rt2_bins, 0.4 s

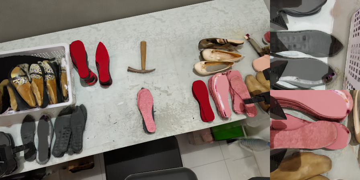R 278 -600 87, 8 1 -100, 13 -99 0, 69. L 222 585 67, 12 2 -99, 13 -99 -1, 72. Camera 218 22 958, 23 -4 -97, -15 -99 0

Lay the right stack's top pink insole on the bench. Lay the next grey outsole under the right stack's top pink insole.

0 127 120 127 128 128 128 90 126 137 127 128 131 132 84
